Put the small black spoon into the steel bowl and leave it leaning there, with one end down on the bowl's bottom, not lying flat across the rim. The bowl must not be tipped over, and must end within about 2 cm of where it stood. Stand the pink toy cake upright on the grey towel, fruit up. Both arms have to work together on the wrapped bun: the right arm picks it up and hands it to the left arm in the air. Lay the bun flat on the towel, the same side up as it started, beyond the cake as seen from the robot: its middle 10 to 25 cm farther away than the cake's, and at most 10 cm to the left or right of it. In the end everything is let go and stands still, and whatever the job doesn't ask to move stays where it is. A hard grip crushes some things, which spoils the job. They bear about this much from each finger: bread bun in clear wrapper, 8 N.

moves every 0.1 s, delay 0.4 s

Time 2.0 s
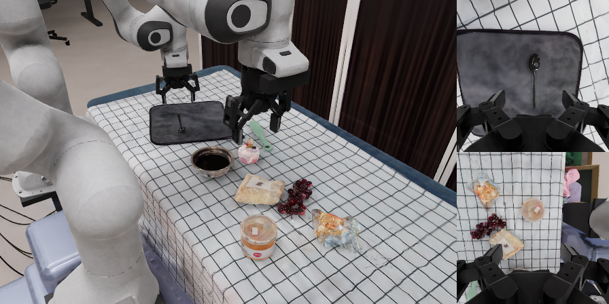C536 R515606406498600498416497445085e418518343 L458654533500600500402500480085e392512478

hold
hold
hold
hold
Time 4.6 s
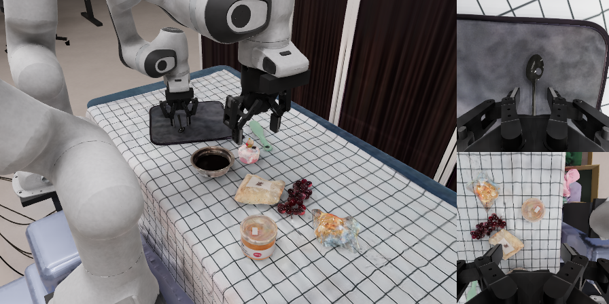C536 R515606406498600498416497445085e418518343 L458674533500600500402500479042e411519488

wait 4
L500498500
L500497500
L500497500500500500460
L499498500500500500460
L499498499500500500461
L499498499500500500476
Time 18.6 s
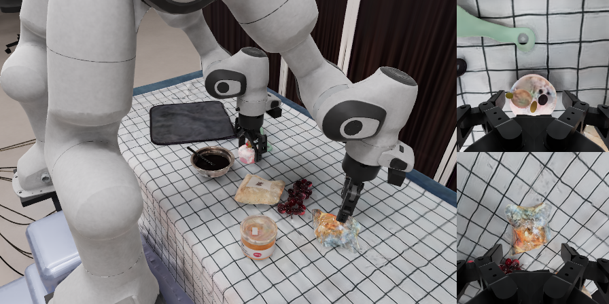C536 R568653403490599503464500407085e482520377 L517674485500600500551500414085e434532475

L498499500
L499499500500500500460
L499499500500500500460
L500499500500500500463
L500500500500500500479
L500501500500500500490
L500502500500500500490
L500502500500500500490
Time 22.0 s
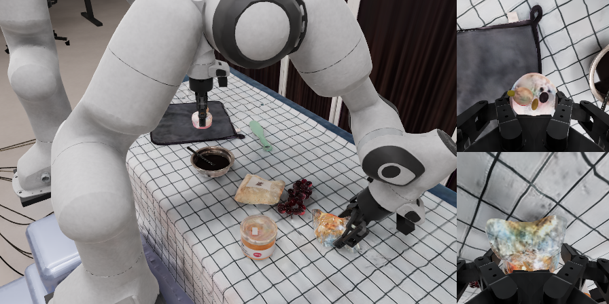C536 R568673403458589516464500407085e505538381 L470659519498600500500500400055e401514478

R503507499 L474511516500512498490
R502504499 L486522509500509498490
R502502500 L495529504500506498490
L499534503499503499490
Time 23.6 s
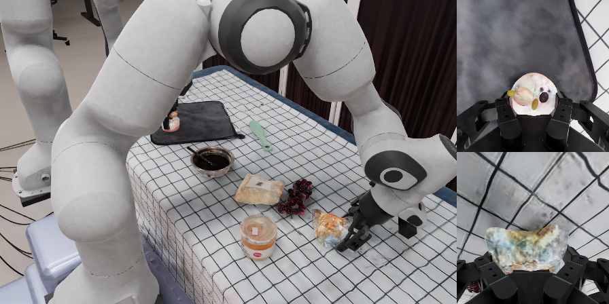C536 R569676402458589516465500406085e507540381 L449672530500600500476500403055e404516486

R498499500 L498500499500500501505
R498499500
R498499500
R498499500
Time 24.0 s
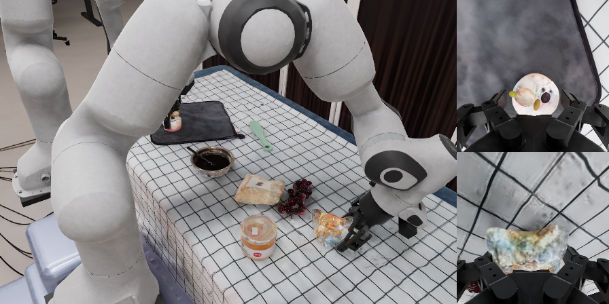C536 R569676402458589516465500406085e507540381 L450672531500600500476500403085e405517486

R499498500
R499498500
R499498500
R499498500
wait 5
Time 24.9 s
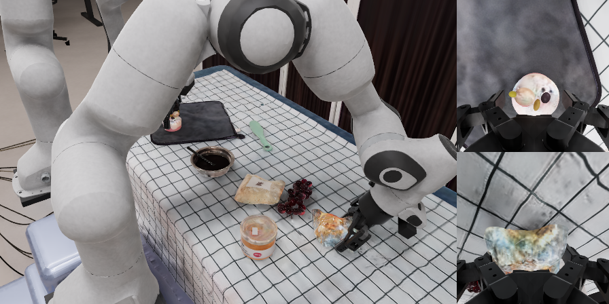C536 R569675402458589516465500406085e507540381 L450672531500600500475500403085e405517486

hold
hold
hold
hold
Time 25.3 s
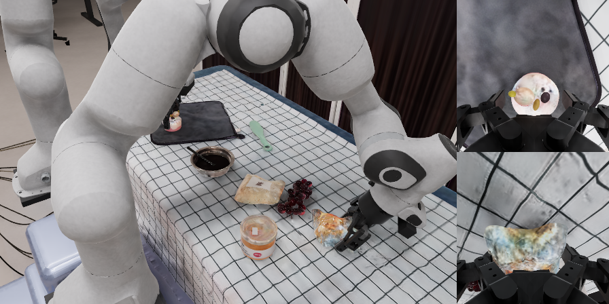C536 R569675402458589516465500406085e506539381 L450672531500600500475500403085e405517486

R501501501500500500474
R501501500500500500474
R501501500500500500476
R500501500500500500491
hold
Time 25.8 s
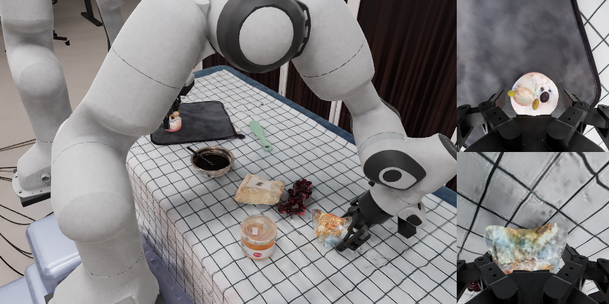C536 R569675402458589516465500406083e506539381 L450672531500600500476500403085e405517486

hold
hold
hold
hold
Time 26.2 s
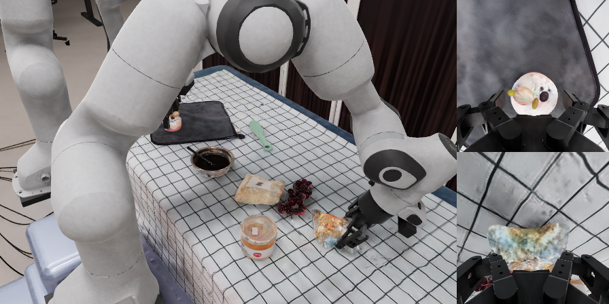C536 R569675402458589516465501406059e506539381 L450672531500600500476500403085e405517486

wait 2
R500495500
R500490500
R500477500
R500464500
R499451501 L501490501
R497442500 L501480501
R493445503498502501500 L501456500
R488451505497503501500 L501434499
R481465512496504502500 L504426495498501498500
R476476519496505502500 L508426493498502497500
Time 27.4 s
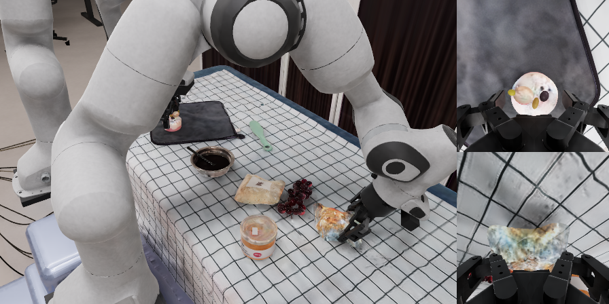C536 R570667404459589518465503406059e503536380 L450671531500600501475501403085e402516484

R468485533497508502500 L518442484497505495500
R463489545498511501500 L528460478496509495500
R460491556499514500500 L546477465494515493500
R457490561499515500500 L562488455491519491500
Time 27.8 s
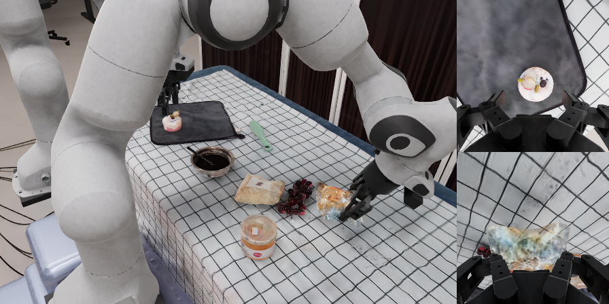C536 R568656409459589520461502408059e497530379 L451654531500600500475500403085e389512477

R456489562499516500500 L574492448489522489500
R456488562499516500500 L580493446488524488500
R457488561499516500500 L583495448488524488500
R458489561499516500500 L585497449489525488500
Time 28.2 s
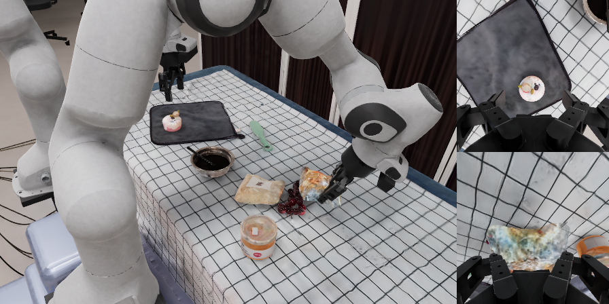C536 R557655425461589523450501413059e491526381 L460642524507600497464500407085e380511471

R459489561499516500500 L585498449489525489500
R460489561499516500500 L587498448489525488500
R462489558500516499500 L582499451489523489500
R464490556500515499500 L577500454489521490500
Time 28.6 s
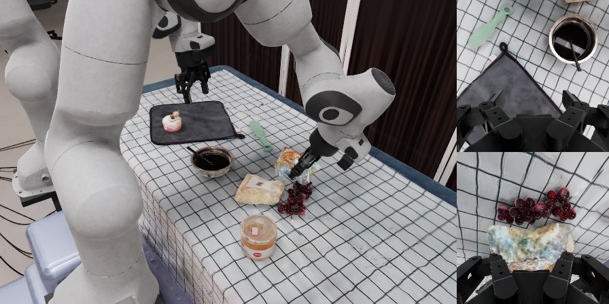C536 R544654446464589529437500422059e484523385 L482638508519597484443498418085e386511472

R470490546500513500500 L561502465491516492500
R475490538500511500500 L548502474493512494500
R484490526500508500500 L532503483494508495500
R490491517500506500500 L521502488495505497500
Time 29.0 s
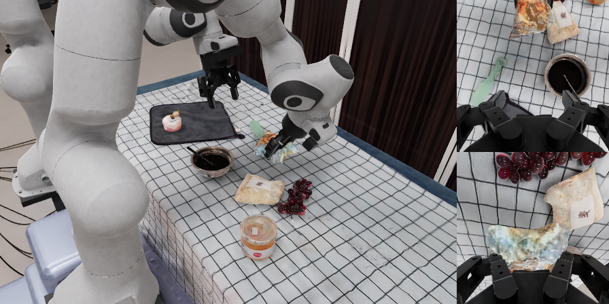C536 R531653465470589534426500433059e479522389 L503636494525593472426499433085e397513473

R496492509500504500500 L514502490495503497500
R499492504501503500500 L512501491495502498500
R500493502 L511502491496502498500
R500493501 L511502491496502498500
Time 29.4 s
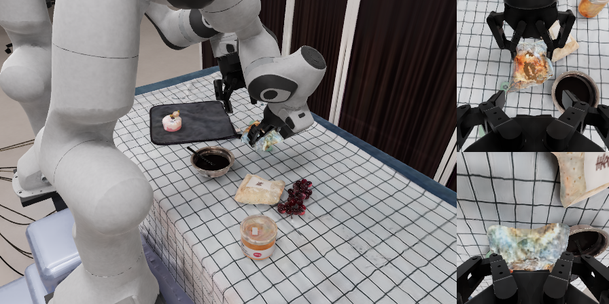C536 R524653475473589535420500439059e476522391 L512636490525591467420500440085e405515473

R499493501 L510502493496501498500
R499493501 L508503495497501499500
R499493501 L505502498
R499494500 L502501501
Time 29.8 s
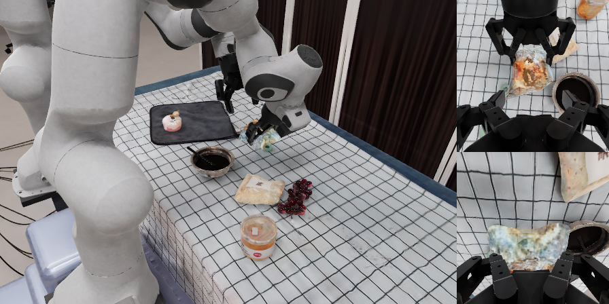C536 R524653476474589536419500441059e476522391 L513635489525590465419500441085e406515474

R499496500 L500499502
R499498499 L499498502
L498498501
L498498499
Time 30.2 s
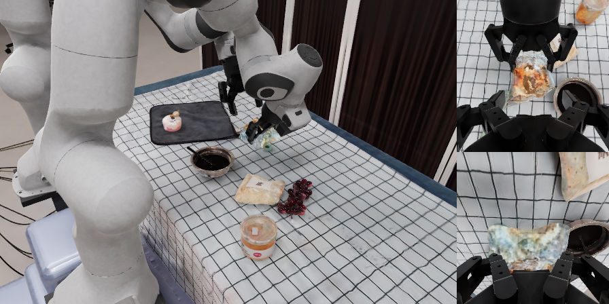C536 R524651476474589537419501441059e475521391 L516637487526589463419499442085e408516474

L498498498
L498498498
L498498499
L498498500
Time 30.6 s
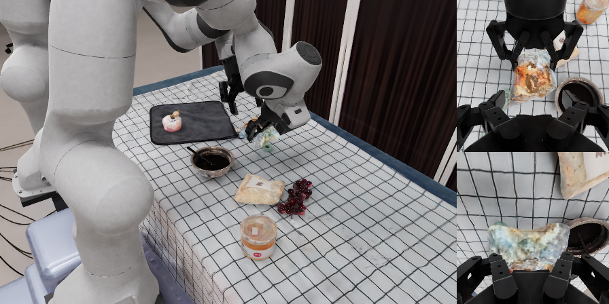C536 R524651476474589537419501442059e474521390 L516637488526589463419499442085e409516474

L498498500
L498498500
L498498500
L498499500
L498500500
L497500500
L497501500
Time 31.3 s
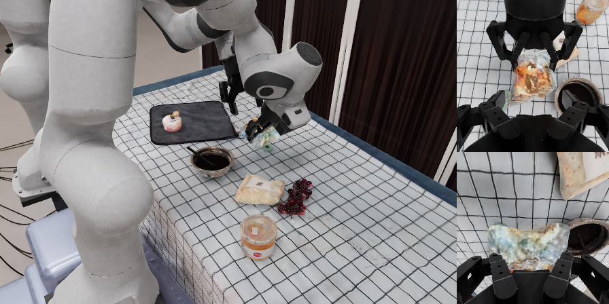C536 R524651476474589537419501442059e475521390 L516636488526589463419499442085e409516474

L498501500
hold
hold
hold
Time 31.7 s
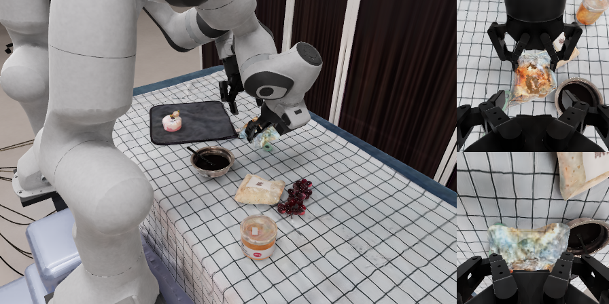C536 R524651476474589537419500442059e475521390 L516636488526589463419499442085e408516474

hold
L503510496
L505521492
L508529490
L510533489
L512534490
L512527494
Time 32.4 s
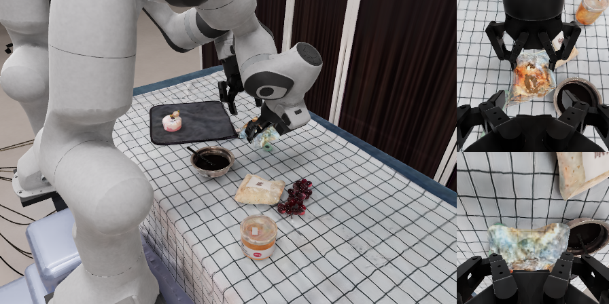C536 R524651476474589537419500442059e475521390 L515637487526589462419499441085e409516474

L512522495
L513518496
L514516496
L515517495
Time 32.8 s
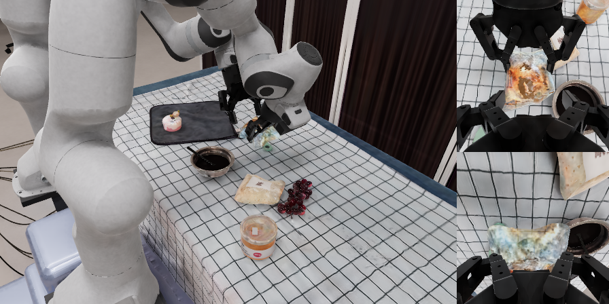C536 R524651476474589537419500442059e475521390 L515644484526589462419498441085e412517474

L515517495
L515518495
L515518496
L515515497
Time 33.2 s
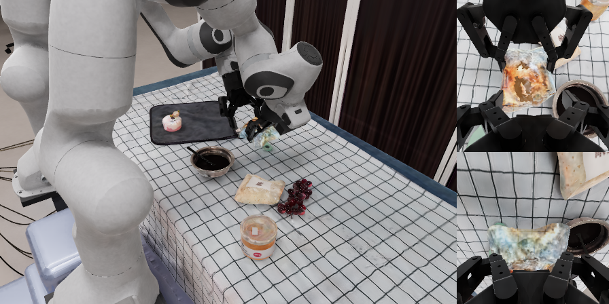C536 R524651476474589537419500442059e475521390 L515647483526589462419498441085e415519474

L514512498
L514510499
L513508499
L513508499
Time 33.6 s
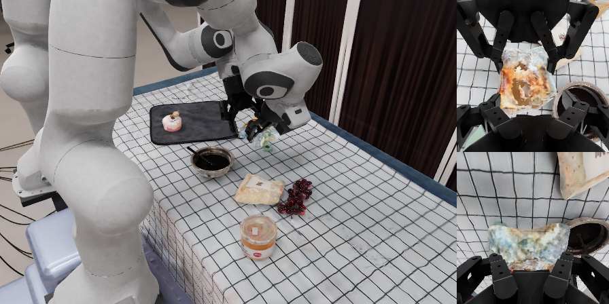C536 R524651476474589537419500442059e475521390 L516649482526589462419498441085e416519474

L513508499
L511508498
L508507499
L504505500
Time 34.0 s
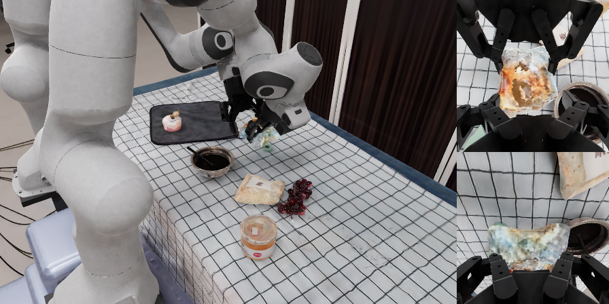C536 R524651476474589537419500442059e475521390 L517650482526589462419498441085e418520474

L501501501
L499498501
L498497501
L498496501
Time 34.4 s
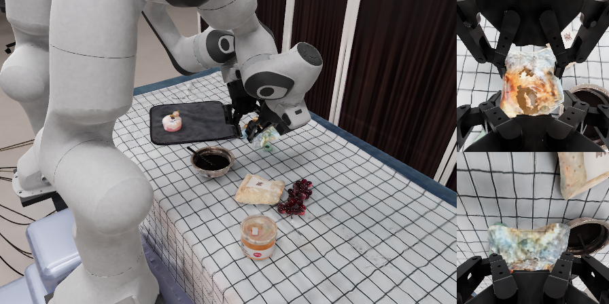C536 R524651476474589537419500442059e475521391 L520652482526589463419499442085e420521474

L498497500
L498497500
L498497500
L498497500
L498497500
L497497500
L497498500
L496500500
L496501500
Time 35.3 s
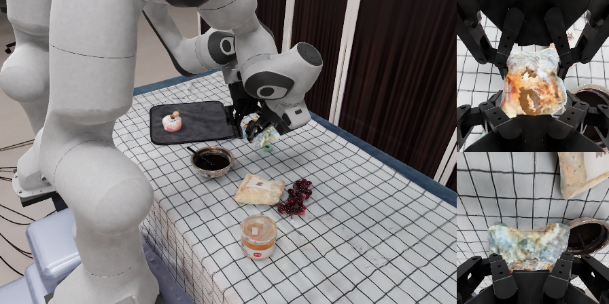C536 R524651476474589537419500442059e475521391 L520652482526589463419500442085e421522474

L496501500
L497500500
hold
hold
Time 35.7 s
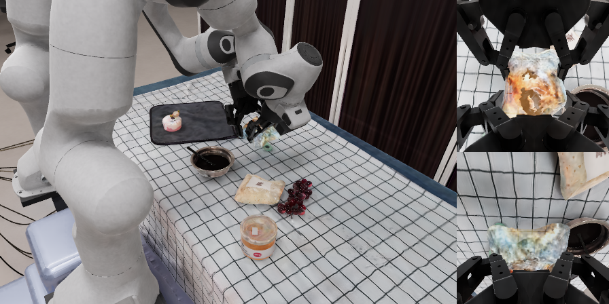C536 R524651476474589537419500442059e475521391 L520652482526589463419500442085e420521474

hold
hold
hold
hold
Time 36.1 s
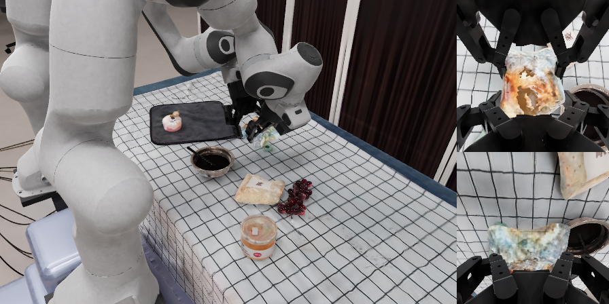C536 R524651476474589537419500442059e475521391 L519652482526589463419499442085e420521474

L501502500
L502502501
L502502501500500500474
L502502500500500500474
L502502500500500500477
L502502500500500500492
L501503499
L501503499
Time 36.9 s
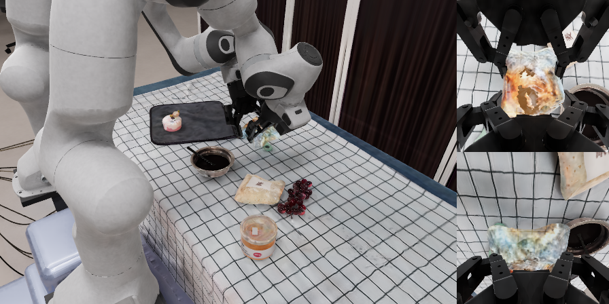C536 R524651476474589537419500441059e475521391 L519652482526589463419500442063e420521474

L501503499
L502503499
L501503499
L502503499
L501503500
R500499500500500500526 L501503500
R500499500500500500526 L501503500
R500499500500500500524 L502502500
R499500500500500500512 L502500500
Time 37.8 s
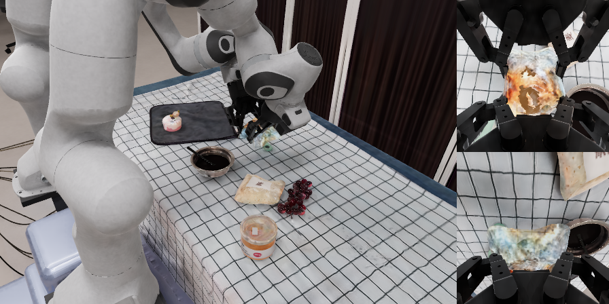C536 R524651476474589537419500441059e475521391 L519652482526589463419500441059e420521474

L504498500
L504496501
L504496501
L502497501
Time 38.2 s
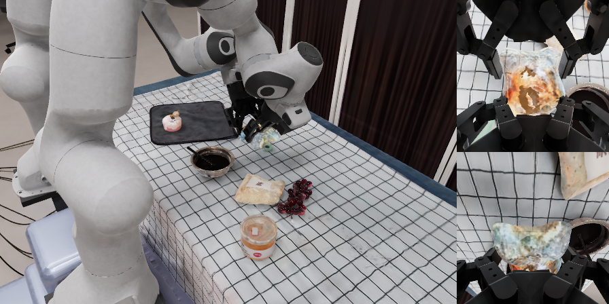C536 R524651476474589537419500441085e475521391 L519653482525589463419499442059e420521474

hold
hold
hold
R501492496
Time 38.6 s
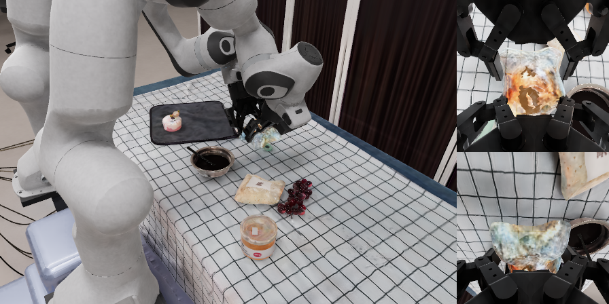C536 R524651476474589537419500441085e475521391 L520652482526589463419499442059e420522474

R504483492
R511465479 L496500506
R517447467 L493501511
R524441450 L483502527
R527442437 L474503541
R524453433 L463504556
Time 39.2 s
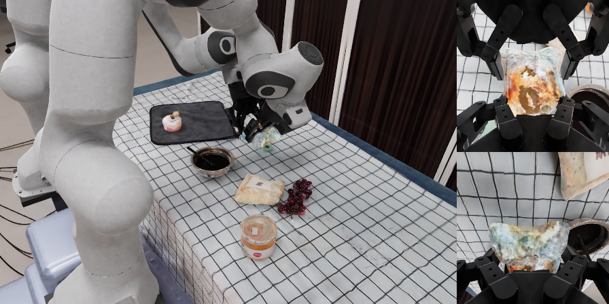C536 R525649475474589536419500441085e474520388 L520652482526589463419500442059e420522475

R519463435 L455504563
R510476451 L451502565
R505484466 L450500564
R499491482 L451499561
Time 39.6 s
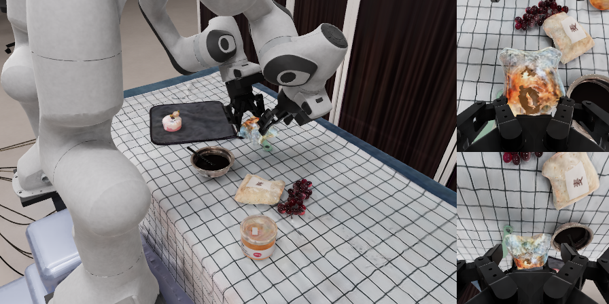C536 R536632458474589537419500442085e469516379 L515654495527589464419501441059e419522478

R496495492 L451498560
R494496496 L451499560500503502500
R495496497 L451500561500503502500
R495496498 L453503559500503502500
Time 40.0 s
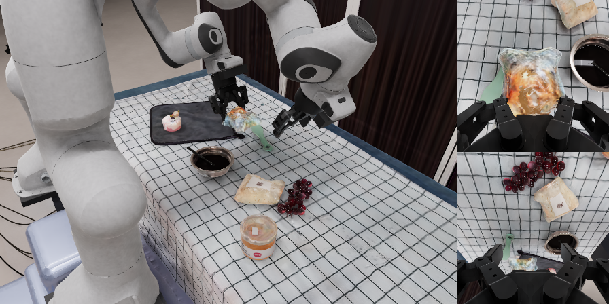C536 R540628448474589537418500442085e466514374 L504656514529589464420501440059e417521483

R496496498 L457505558499503502500
R498497499 L462516554499503503500
R499498500 L466526551499504504500
L471536544499504504500
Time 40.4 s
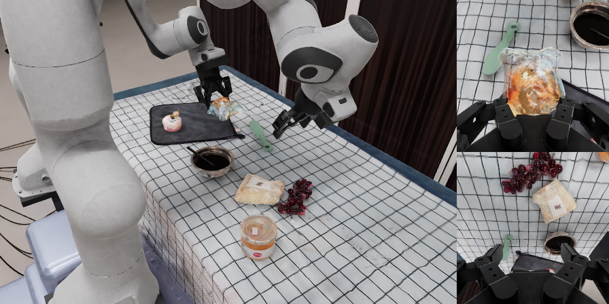C536 R539628447473589537419500442085e465513373 L488656535530588464421502439059e414522490

L475542538499504504500
L481539528499504504500
L487533520499503503500
L494525511499503502500
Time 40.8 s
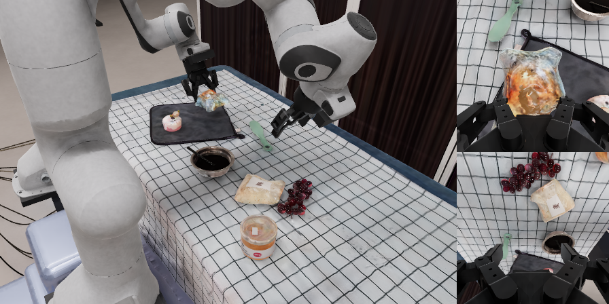C536 R539627447474589537419500441085e464513372 L478662549530588465421503439059e415525497

L499518505
L501510503
L502505502
L502502501
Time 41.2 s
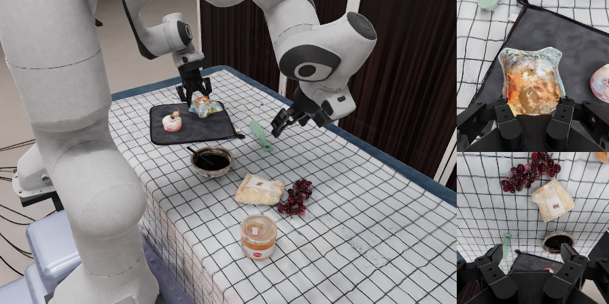C536 R539627447474589537419500441085e464513372 L474672555527589464419501441059e419530503

hold
L501501500499500500526
L500501500499500500526
L500501500499500500524
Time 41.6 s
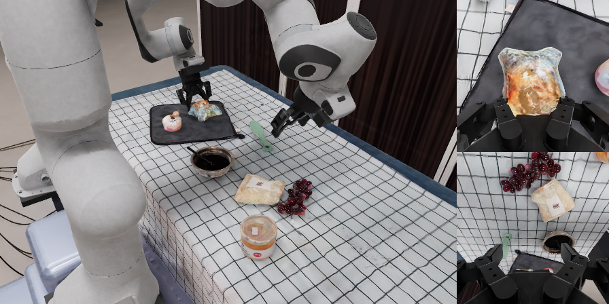C536 R538627447474589537419500441085e464513372 L474673555526589464419500441059e421532504

L500501500499500500511
hold
hold
hold
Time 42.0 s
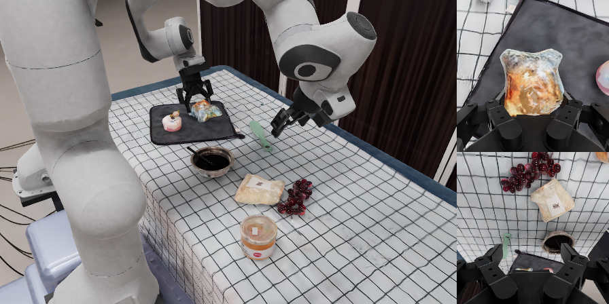C536 R538627447474589537419500441085e464513372 L474673555527589464419500441084e421532504

hold
hold
hold
hold
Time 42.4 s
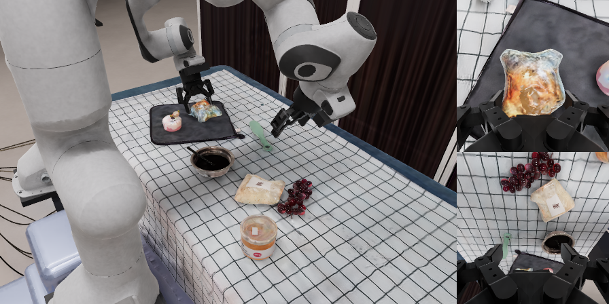C536 R538627447474589537419500441085e464513372 L474674556527589463419500441084e421533505

L497490504
L494481508
L488456516
L482434522
L479419520
L480414515
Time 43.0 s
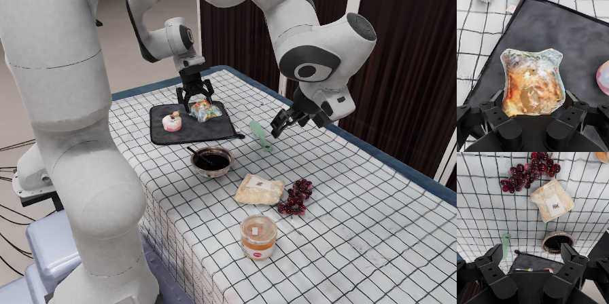C536 R538627447473589537419500441085e464513372 L474672557528589463419500441084e419531504

L483430507501500503500
L486450500501500504500
L488475496501500505500
L489492495500500505500
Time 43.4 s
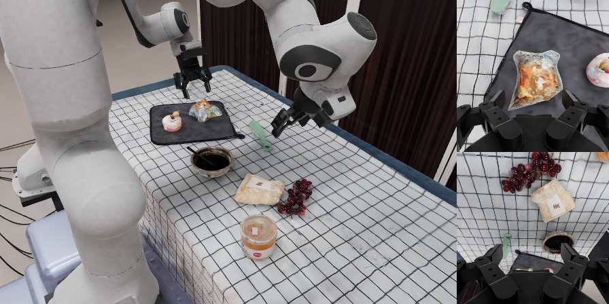C536 R539627447474589537419500441085e464513372 L472655564529588462419502442084e414527502

L489501495500500506500
L489502495500500506500
L489502496501500506500
L489502497501500506500
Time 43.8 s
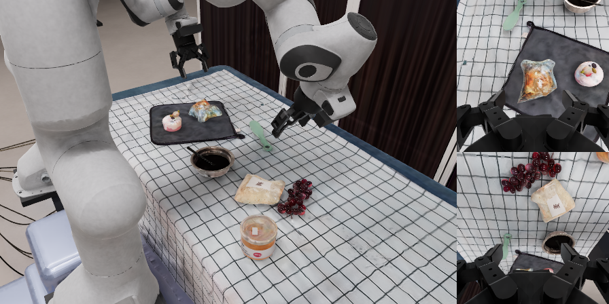C536 R539627447474589537419500441085e464513373 L471642565531587463419504442084e408522498

L491501497501500504500
L494500497
L497499497
L499498498
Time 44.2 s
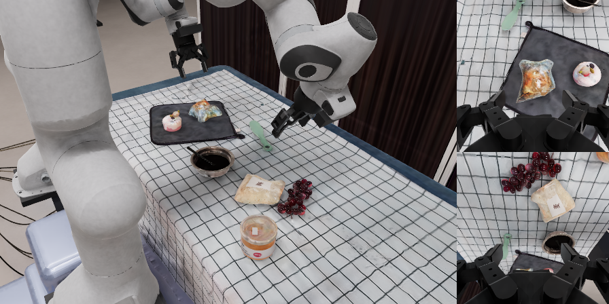C536 R539627447474589537419500441085e464513373 L470642565528588462419501442084e407522498

L500497498
L500497499
L500498500
hold
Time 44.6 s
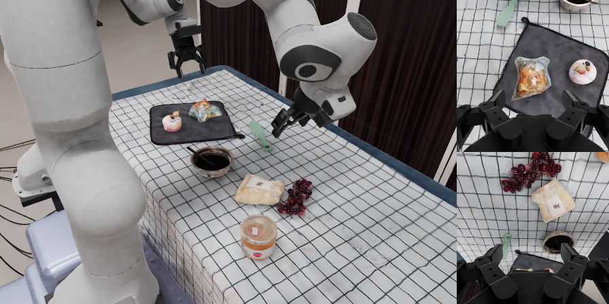C536 R539627447474589537419500441085e464513373 L468643564526589462419499442084e407521497

hold
hold
hold
hold
